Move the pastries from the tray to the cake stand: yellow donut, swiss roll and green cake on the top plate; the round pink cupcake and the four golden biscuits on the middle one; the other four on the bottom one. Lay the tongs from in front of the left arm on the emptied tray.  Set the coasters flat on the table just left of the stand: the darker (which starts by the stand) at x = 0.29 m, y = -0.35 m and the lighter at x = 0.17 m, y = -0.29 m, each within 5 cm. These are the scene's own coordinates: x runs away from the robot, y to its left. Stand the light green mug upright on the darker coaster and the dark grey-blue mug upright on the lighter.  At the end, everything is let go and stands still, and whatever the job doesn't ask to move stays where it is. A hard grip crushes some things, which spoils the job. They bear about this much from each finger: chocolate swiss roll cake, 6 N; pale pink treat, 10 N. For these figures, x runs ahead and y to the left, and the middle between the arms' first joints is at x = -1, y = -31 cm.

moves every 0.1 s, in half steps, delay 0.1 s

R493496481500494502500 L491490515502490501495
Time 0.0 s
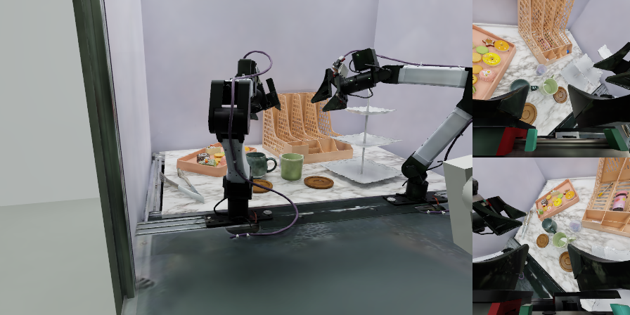C518 R572549555421534551561545565088 L527557553544531584585456472089

R485494463500488502500 L485478531505482505495
R465496424500474502500 L466494562502460510500
R446498392500462500500 L452502588501444514500
R439500356500450500500 L434508615500424518500
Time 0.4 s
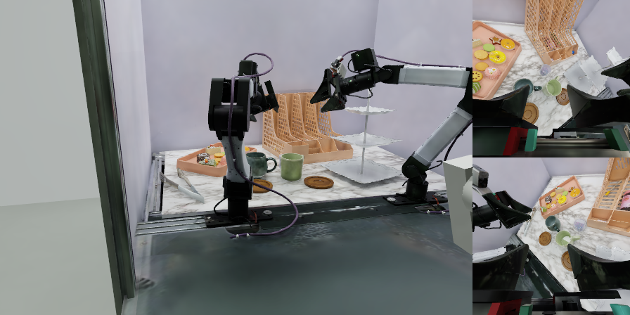C518 R569549549417534545556545570088 L525560557535536587589458481084

R441500337500446500500 L417506632503410522500
R453500326500442500500 L406502643506400525500
R464500321500442500500 L400500644507396527500
R480500321500444500500 L395498642509394529500
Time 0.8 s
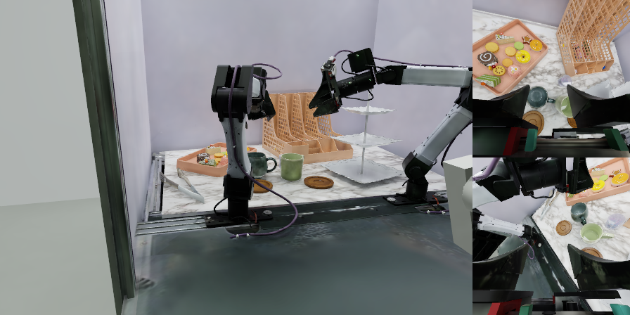C518 R560549522408534518532545583088 L517571574496547588594472519084

R492500319500444500500 L396500635509392529500
R511500320500444500500 L399500622509396529500
R522502323500444500500 L403506609505400530500
R539502327500444500500 L413514581503412528500
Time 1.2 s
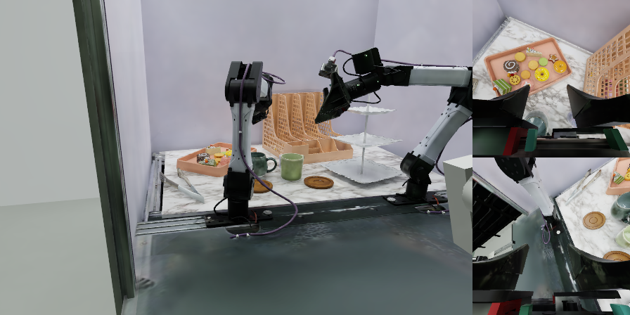C518 R559549492407534486503545589088 L506578597451544575579486560084

R550502329500444500500 L417522558500420525500
R568502333502442500500 L430550517495440522500
R577502339502442500500 L438568491490456519500
R592502347500444500500 L452560473492472516500
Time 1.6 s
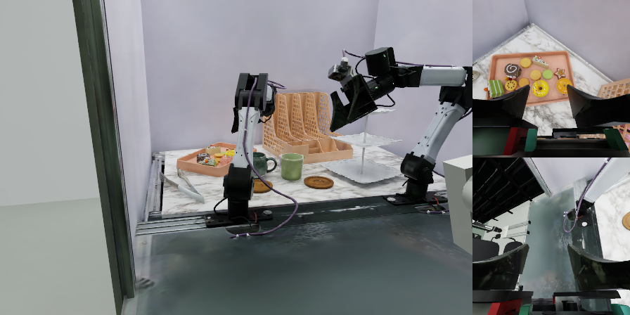C518 R568549464416534457474545586088 L499586610427540555558493581084

R602502353500444500500 L466536478497482513500
R617500364500444500500 L473516482499486511500
R623500373500444500500 L477502491502488510500
R620500394500448500500 L480494495502490508500
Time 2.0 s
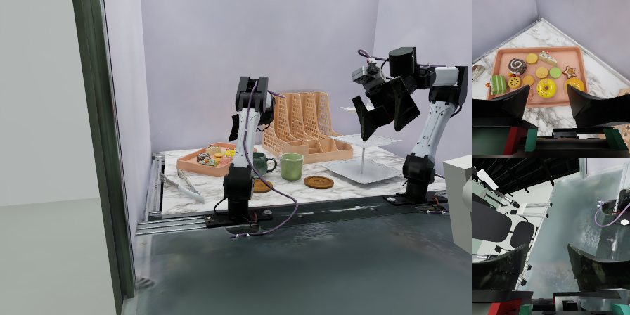C518 R585549440435534432448545573088 L497594608422540549553498585084

R614500410500454500500 L480494495502492508500
R597498433500462500500 L480494495500492508500
R581496445500470502500 L480494495500492508500
R557498463500480500500 L482496494500492508500
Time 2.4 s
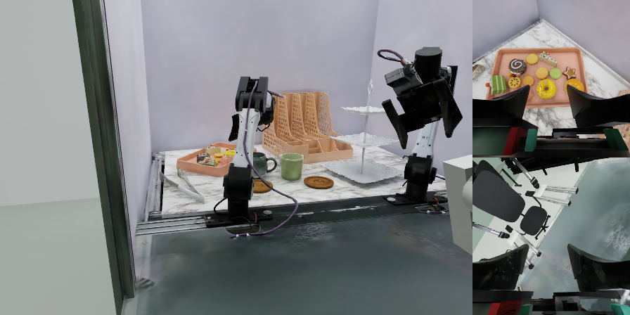C518 R603549426454534418431545557088 L496593608422539549552497586084

R539500474500486500500 L486498495500494506500
R517496485498494500500 L491496498
R506496492 L498496499
R502496493
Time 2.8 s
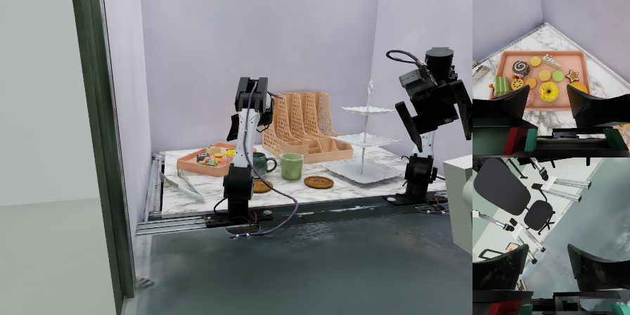C518 R609550423460535415427545552088 L494593607419536546549499587084

R502496493
R502496493
R502496493 L502498501
R501496496 L502496501
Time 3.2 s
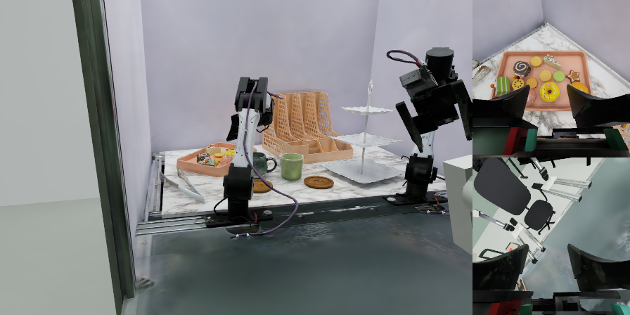C518 R610550423461535415427545552088 L494593607419536546549500587084

R497496497 L503496503
R498494499 L503496503
R498494499 L503496503
R498494499
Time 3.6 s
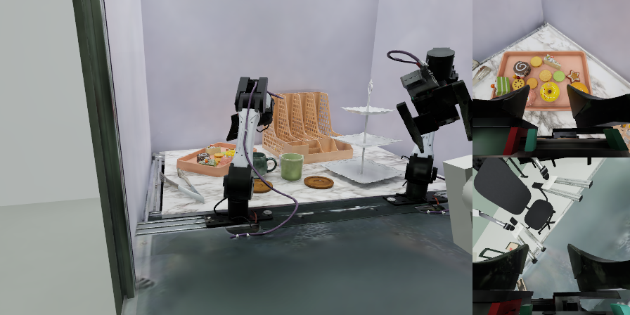C518 R610550422461535415427545552088 L494593607419536546549500587084

R498494499
R498496499
hold
hold
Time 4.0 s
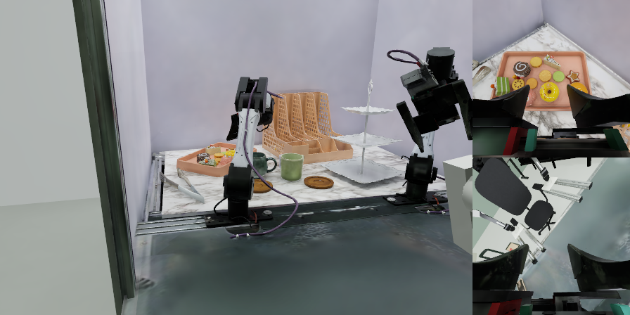C518 R610550422461534415427545551088 L494593607419536546549499587084

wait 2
L500520502
L499540502
L497570505
L494598501
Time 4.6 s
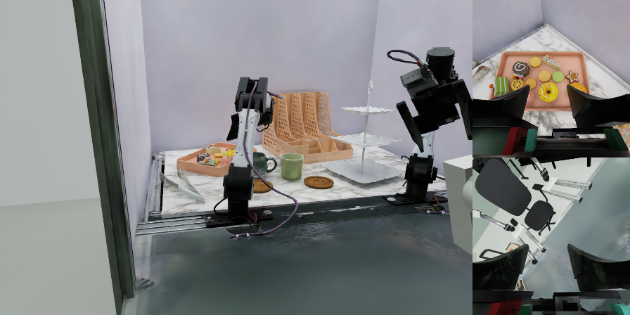C518 R610549422461534415427545551088 L494593608419535546549498587084

L494612500
L492608500
L492580502
L494554501
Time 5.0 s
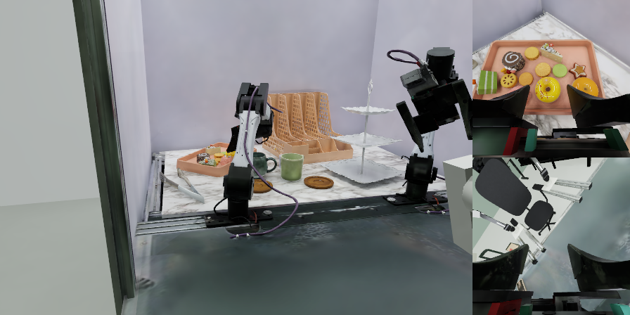C518 R610549422461534415427545551088 L494608608419536545549500587084

L496532499
L495520497
L494520493
L494522491
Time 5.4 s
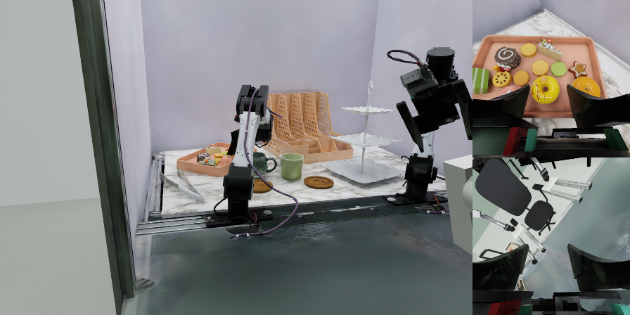C518 R610549422461534415427545551088 L494610609419535546548497587084

L493522489494502500500
L495522489494502500500
L495520489494502500500
L499510494
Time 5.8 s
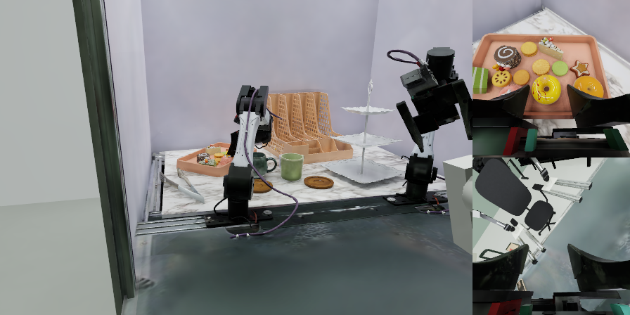C518 R610549422461534415427545551088 L493612608419536546548498587084

hold
hold
hold
hold
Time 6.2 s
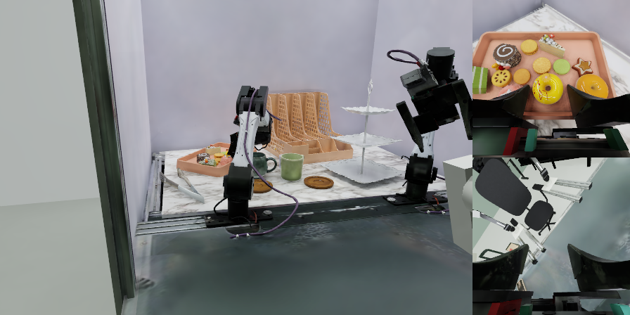C518 R610549422461534415427545551088 L493614608419537546549499587084

hold
L500496500500500500461
L500496500500500500461
L500496500500500500471
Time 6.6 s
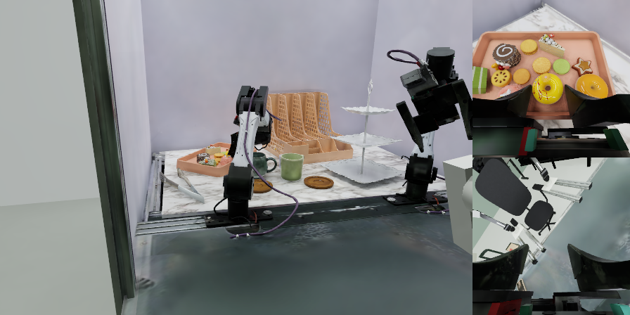C518 R610549422461534415427545551088 L493614608419537546549499587074

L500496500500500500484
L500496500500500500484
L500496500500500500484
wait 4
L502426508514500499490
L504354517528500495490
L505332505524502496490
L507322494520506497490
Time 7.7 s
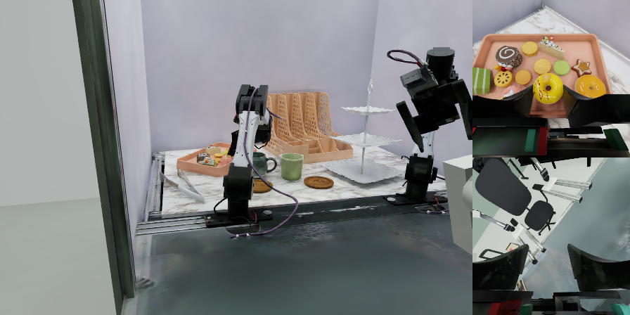C518 R610549422461534415427545551088 L493609608419536547549497587054

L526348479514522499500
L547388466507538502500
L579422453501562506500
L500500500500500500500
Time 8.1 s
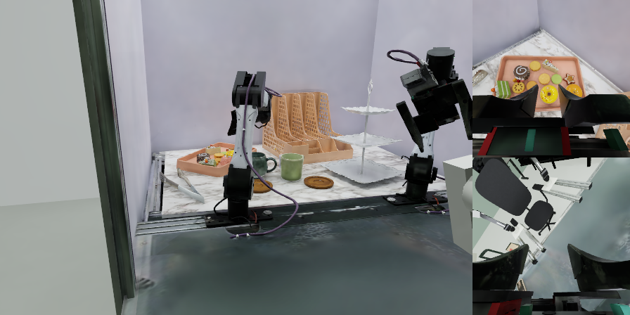C518 R610549422461534415427545551088 L494586603424533556556490582045

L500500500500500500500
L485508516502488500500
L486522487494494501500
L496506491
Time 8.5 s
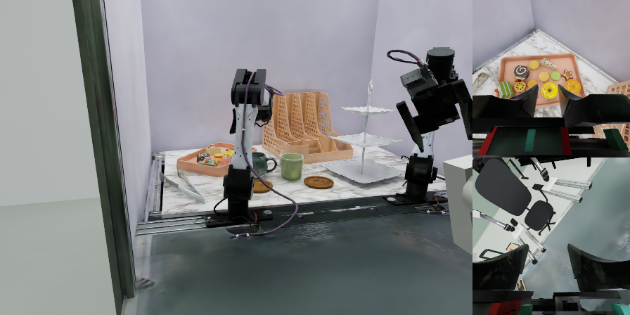C518 R610549422461534415427545551088 L496585603427534559560492579045

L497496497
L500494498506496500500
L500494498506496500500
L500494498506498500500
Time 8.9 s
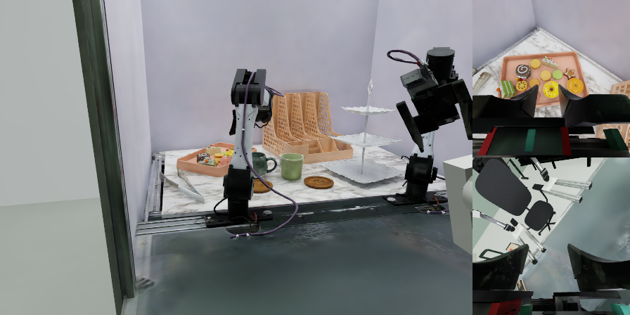C518 R610549422461534415427545551088 L495586602426535558560494580045

L497500511506492499539
L496506526506488499539
L492528535502482500529
L488556542494478501500
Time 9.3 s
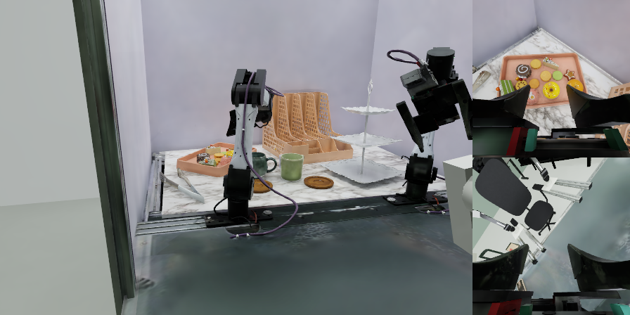C518 R610549422461534415427545551088 L495586603425533557557491581082

L484584520483478504500
L479592499477482506500
L483564488481488505500
L487528491491492504500
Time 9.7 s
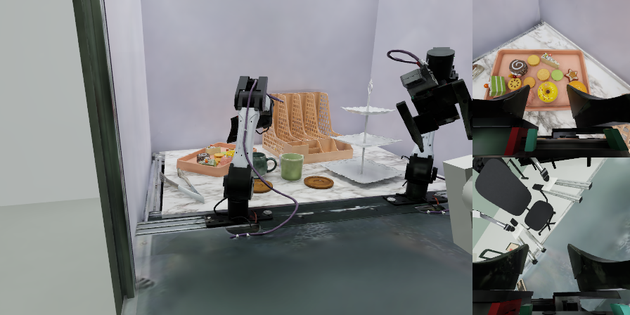C518 R610549422461534415427545551088 L494596606420536548551496586083

L490506500497494503500
L493502504
L493502506
L493504506
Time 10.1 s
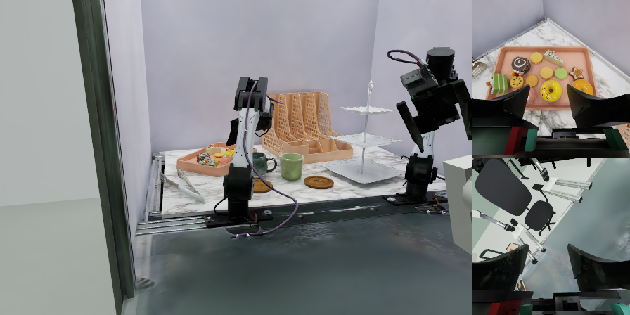C518 R610549422461534415427545551088 L494598605419537546549498587083

L495506505
L494510501
L498508499
hold
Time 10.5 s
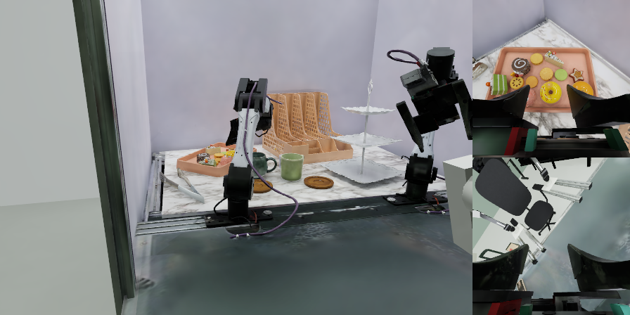C518 R610549422461534415427545551088 L493598606418536545548499588083

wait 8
L500512502
L503526503
L503552505
L505576505
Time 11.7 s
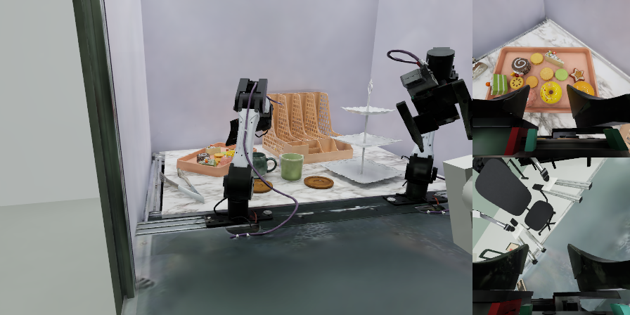C518 R610549422461534415427545551088 L493599606418536545548499588083

L504590501
L503592495
L503570495
L503548497
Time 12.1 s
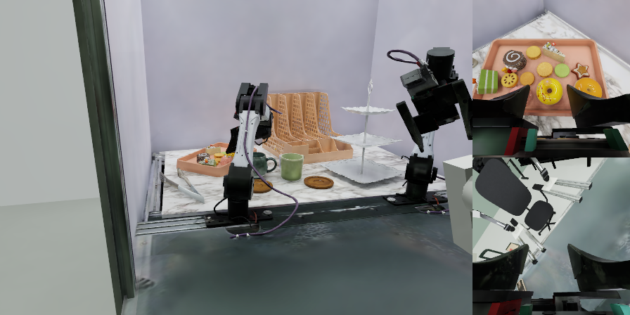C518 R610549422461534415427545551088 L493609607418536544548500588083

L504532499
L503526497
L502526493
L502526491
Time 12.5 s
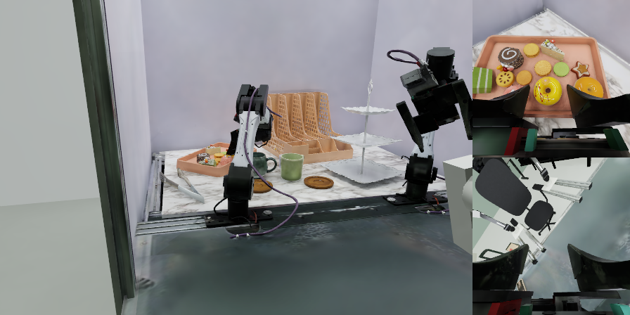C518 R610549422461534415427545551088 L493610608418536545548498588083

L501528489
L502524491
L502518493
L502506500
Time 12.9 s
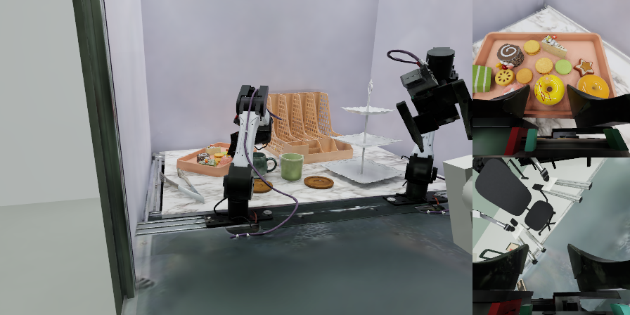C518 R610549422461534415427545551088 L493613606418536545548499588083

hold
hold
hold
L502498500500502500461
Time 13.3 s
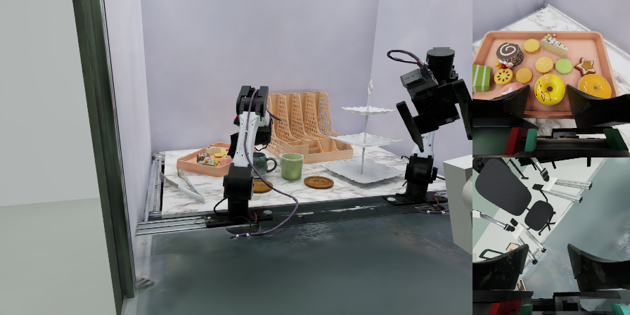C518 R610549422461534415427545551088 L493614606418536544547499588083

L500498500500502500461
L500498500500502500472
L500496500500502500485
L502494500500502500485
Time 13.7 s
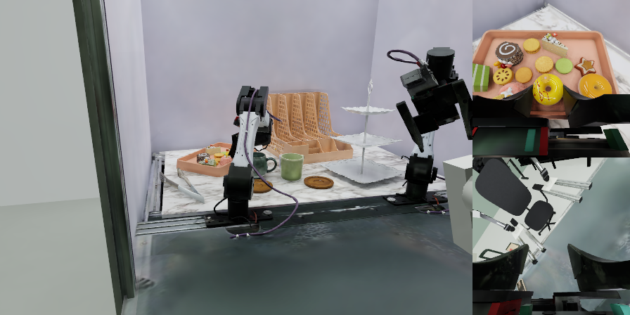C518 R610549422461534415427545551088 L493614606418536545547499588060

L502494500500502500485
L500494500
L500492500
L500492500
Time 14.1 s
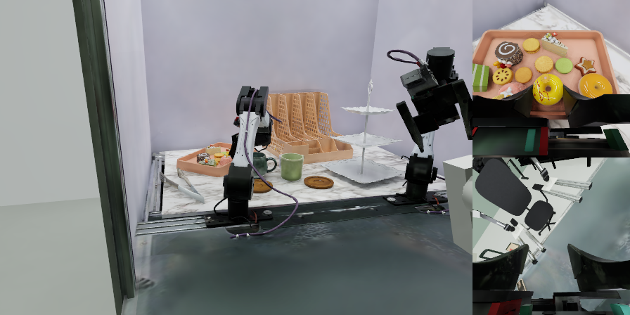C518 R610549422461534415427545551088 L493615606418536545548499588060

L502494500
L500494500
L500494500
L500494500
L502494500
L502494500
L500496500
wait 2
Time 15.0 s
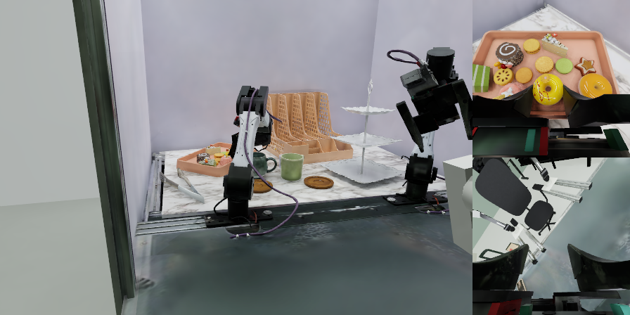C518 R610549422461534415427545551088 L493614606418536545548499588060

hold
L504426509514500497490
L506356517525500494490
L506336507523502494490
L505338497517506496490
L525372484510522500490
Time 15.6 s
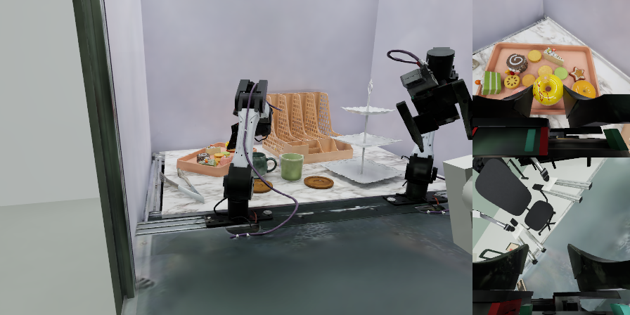C518 R610549422461534415427545551088 L493599606419534548548492587060

L547414472501538504490
L579444462498562507490
L606450463500580508490
L624442469506594507490
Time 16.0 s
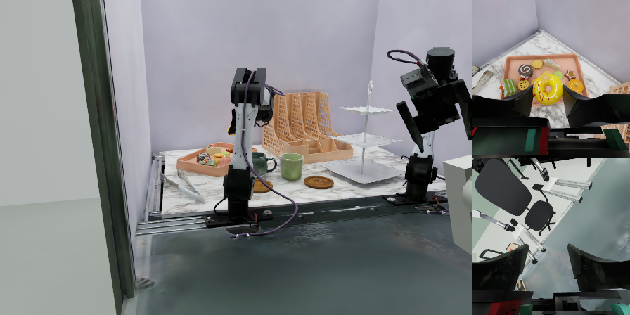C518 R610549422461534415427545551088 L497584598428533561562492578060

L632428477510600506490
L635422479514604505490
L639424478512606507490
L644418474512608507490
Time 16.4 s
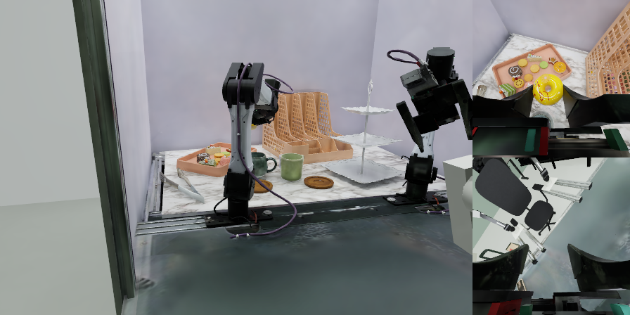C518 R610549422461534415427545551088 L512575589461531586590493543060

L650410473514608507490
L653408468514610507490
L654416457513610509490
L656442455505610511490
